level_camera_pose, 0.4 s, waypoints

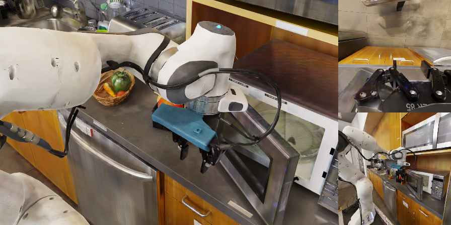R 58 622 664, -8 100 2, -76 -8 64, 57. Camera 848, 0 58 81, 100 0 0
R515655416492600502424492564057

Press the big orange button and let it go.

R503656431495600504424494564034
